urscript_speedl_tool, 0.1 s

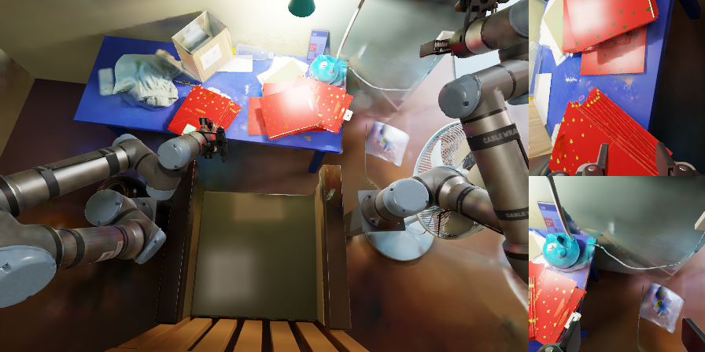R 492 676 591, -3 87 49, 100 0 5, 88. L -175 935 462, 20 79 58, 7 58 -81, 44. Camera 1108, 0 95 31, 100 0 0

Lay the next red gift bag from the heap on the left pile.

speedl(in_tool([0.000, 0.000, 0.000, 0.00, 0.00, 0.00]), a=5) # right
rq_move(0) # right
speedl(in_tool([-0.006, 0.005, 0.001, 0.00, 0.00, 0.00]), a=5) # left
rq_move(126) # left
